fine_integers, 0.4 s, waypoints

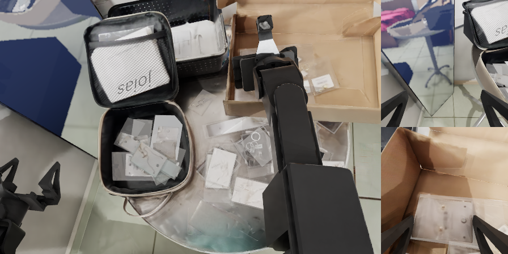R 729 -232 127, 66 17 -73, 26 -97 0, 82. L 443 239 117, 93 3 -38, 3 -100 -1, 99. Camera 378 -206 750, 28 16 -95, 14 -98 -13
72898,-23155,12681,-28159,-3705,-11120,8188,44341,23877,11667,-25888,-277,-17390,9927

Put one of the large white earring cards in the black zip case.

73779,-23627,15220,-28264,-3624,-10931,7580,44341,23877,11666,-25888,-277,-17390,9927
